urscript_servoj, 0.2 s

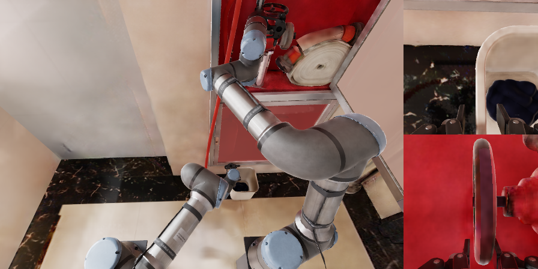R joints -68 -108 -77 5 53 89, 794 -292 1254, 96 -26 -1, -1 0 -100, 27. L joints -128 -184 -61 -9 98 -37, 547 -248 180, 31 -5 -95, 1 -100 6, 40. Camera -87 -44 1570, 62 0 -79, -3 -100 -2
servoj([-1.1913, -1.8892, -1.3519, 0.0905, 0.9279, 1.5612]) # right
rq_move(176) # right
servoj([-2.2271, -3.2048, -1.0626, -0.1632, 1.7142, -0.6530]) # left
rq_move(139) # left

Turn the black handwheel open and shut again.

servoj([-1.3919, -1.7990, -1.4663, 0.1159, 1.5419, 1.5642]) # right
rq_move(177) # right
